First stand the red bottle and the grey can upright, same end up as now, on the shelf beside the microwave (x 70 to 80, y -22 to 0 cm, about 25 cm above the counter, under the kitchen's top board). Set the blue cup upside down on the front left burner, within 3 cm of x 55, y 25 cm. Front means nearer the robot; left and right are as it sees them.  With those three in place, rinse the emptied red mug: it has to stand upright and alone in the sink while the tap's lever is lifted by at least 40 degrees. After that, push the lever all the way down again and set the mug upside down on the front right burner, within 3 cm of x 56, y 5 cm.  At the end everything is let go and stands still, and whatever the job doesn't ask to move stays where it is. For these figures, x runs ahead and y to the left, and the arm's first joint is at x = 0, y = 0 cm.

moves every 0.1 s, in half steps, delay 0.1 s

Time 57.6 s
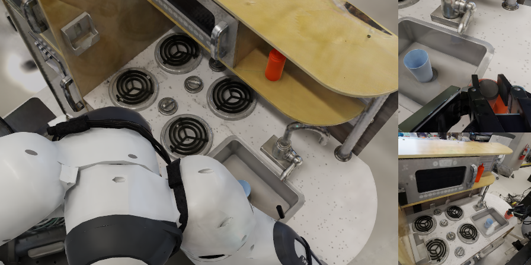C565 R548773320524556579596500471027e475635296

R500502500500498500474
R500502500500498500474
R500502500500498500474
hold
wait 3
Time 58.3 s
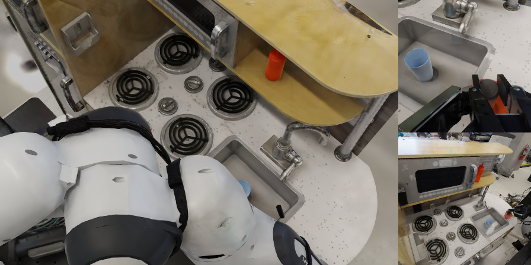C565 R547773320523556579596500472027e474634296

R502454499
R502408499
R496366514500504500490
R487338528501508502490
R471334550501512504490
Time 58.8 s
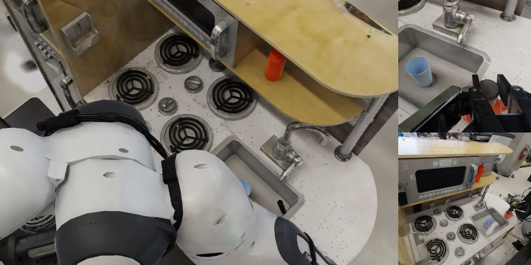C565 R550761321524555580596498473027e471626296

R457340566500514506490
R449350573496516508490
R447356574496518508490
R449358573496520506490e392370506
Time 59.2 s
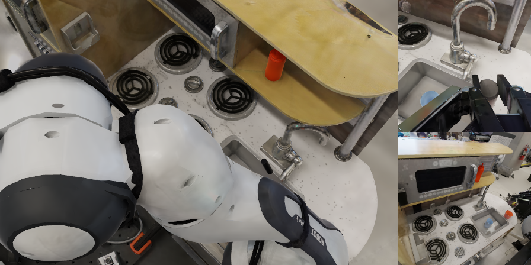C565 R547739332526555579595498470027e461608299

R452358570498522505490e389380497
R461362577499522504490
R468366583501522504490
R479384597501522504490
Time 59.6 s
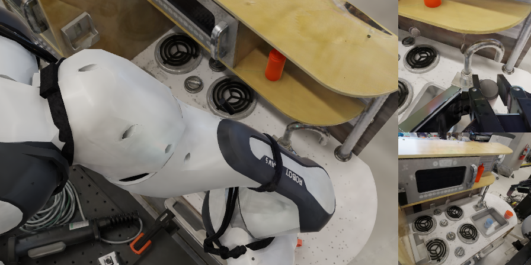C565 R543719345530556577594498465027e448594300

R489402606501522504490
R506436602502520506490
R521466595502518506490
R531488570502516506490
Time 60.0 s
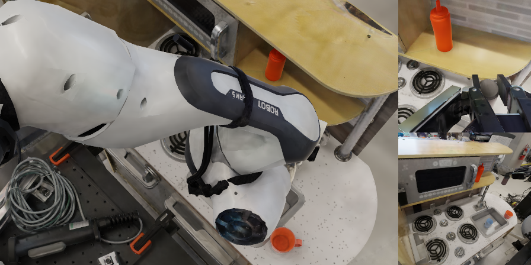C565 R541706361534556576592498461027e440588302

R548506564501514504490
R557518558501512504490
R558526556501512504490
R555532553501512504490
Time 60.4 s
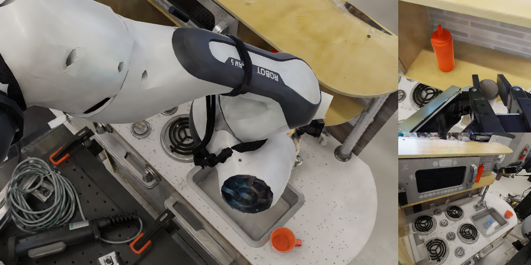C565 R546704369534556576592498460027e441590305

R549532549501512504490
R542530542501512504490
R539526537501512504490
R535522532501512504490
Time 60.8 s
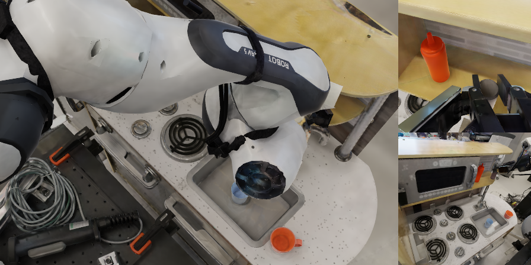C565 R550708374534556576592498460027e444594309

R530516525501512504490
R524520519501512504490
R521522516501512504490
R517526513501512504490
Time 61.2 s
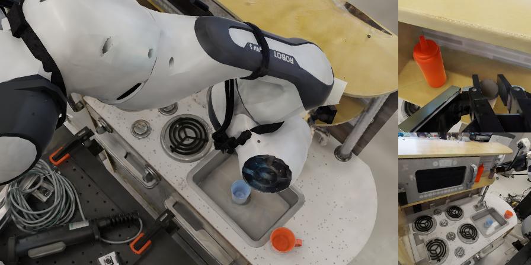C565 R552709376534556576592498460027e446596310

R515526514501512504490
R515522512501510504490
R515516512501510502490
R514512510501510502490
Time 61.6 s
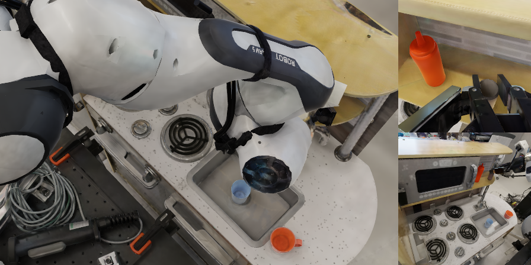C565 R552711377534556575591499459027e447598311

R514508510501510502490
R512508511501510502490
R512508511501510502490
R510508509501508502490
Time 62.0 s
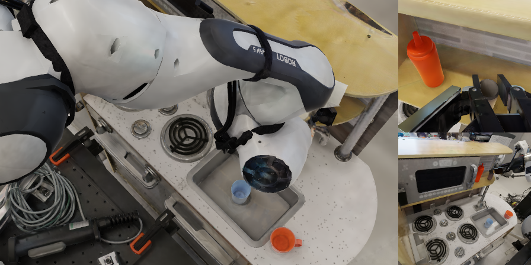C565 R553712377536556575591499458027e447598312

R506508506
R505504502
R504502499
R501502497
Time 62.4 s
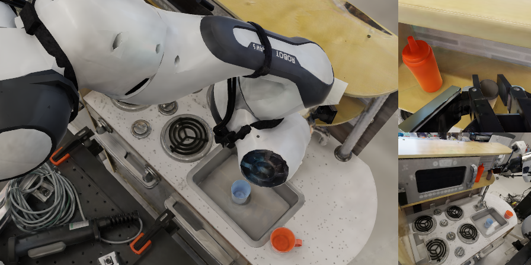C565 R554712378537556574590500456027e447599313

R499502496
R499502496
R499502496
R499502496
R499502496
R499502496
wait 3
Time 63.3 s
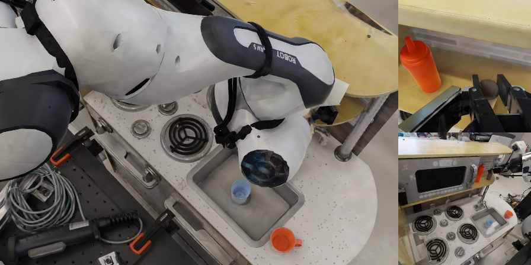C565 R554712378537556574589500455027e447599313

hold
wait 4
R497502499500500500540
R497500499500500500540
R497500499500500500540
